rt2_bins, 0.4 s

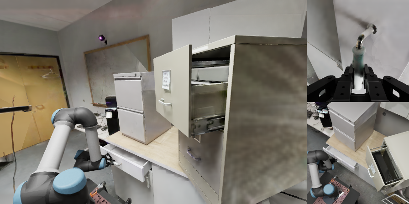R 398 265 -79, 68 -50 -53, 61 0 79, 12. Camera -163 -590 669, 80 55 -23, 55 -83 -6

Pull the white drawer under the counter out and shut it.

0 124 128 128 128 128 128 255
